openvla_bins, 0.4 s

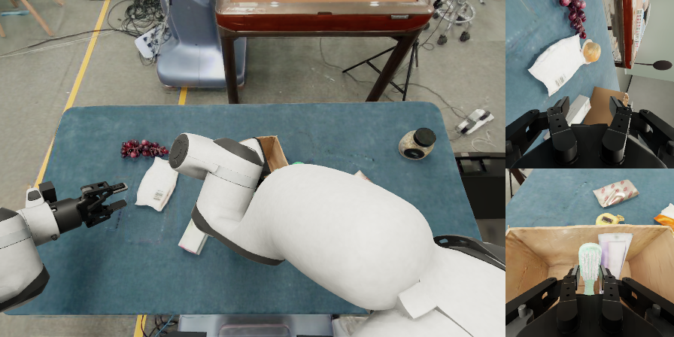R 41 29 782, 56 19 81, 27 88 -39, 30. L -354 74 736, 68 -28 68, 32 -72 -62, 60. Camera 859, -1 -41 -91

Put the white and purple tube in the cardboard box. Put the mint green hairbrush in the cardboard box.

128 129 128 127 128 128 137 107 136 145 112 131 103 179
